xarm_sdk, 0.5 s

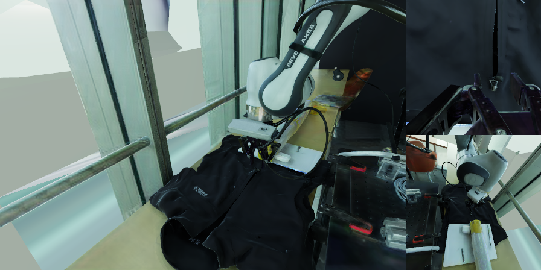R 558 40 74, 0 2 -100, 100 -3 0, 41. Camera 339 608 474, 57 -71 -42, -80 -60 -8
arm.set_servo_cartesian([557.9, 40.2, 74.0, -179.9, -1.3, 88.6])
arm.set_gripper_position(383)

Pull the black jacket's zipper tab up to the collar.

arm.set_servo_cartesian([563.5, 36.6, 53.3, -179.7, 0.2, 89.1])
arm.set_gripper_position(374)
